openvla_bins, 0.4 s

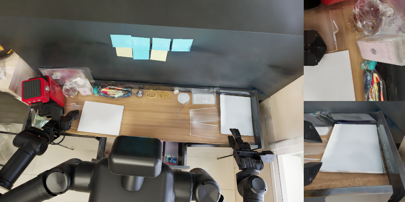R 432 177 1126, 2 -42 91, -4 91 42, 40. L -442 70 1225, 17 -32 93, 96 27 -8, 0. Camera 1214, 2 -34 -94

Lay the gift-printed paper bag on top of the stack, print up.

128 128 125 128 128 128 99 128 128 128 128 128 128 0
